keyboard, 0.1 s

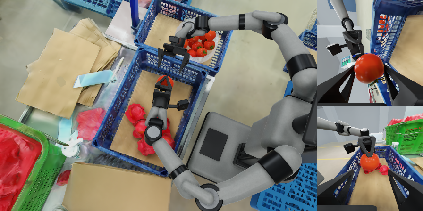R 44 994 419, -31 8 -95, -94 9 32, 89. L 24 1003 351, 18 36 91, -7 93 -36, 68. Camera 1448, 0 97 25, 100 0 0

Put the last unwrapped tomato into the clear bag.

R> f2 s1 L> x3
